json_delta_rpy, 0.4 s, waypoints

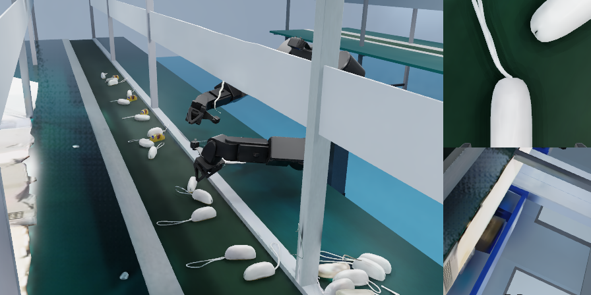R 505 -135 234, 54 81 -21, -19 36 91, 3. L 543 131 95, 23 -39 -89, -88 -48 -1, 47. Camera 1038 1681 808, -33 -88 -34, -94 35 0

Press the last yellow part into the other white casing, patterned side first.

{"done": true}
